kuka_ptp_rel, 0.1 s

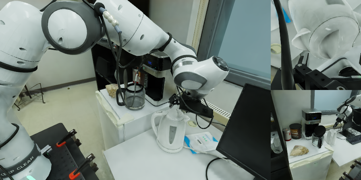R joints -21 42 -7 -85 35 118 -79, 669 -226 128, 15 42 -89, -61 75 25, 88. Camera 110 -490 576, 59 64 -50, 74 -68 0

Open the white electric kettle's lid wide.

PTP_REL {A1 -0.12, A2 0.48, A3 0.06, A4 0.42, A5 0.01, A6 0.03, A7 -0.06}
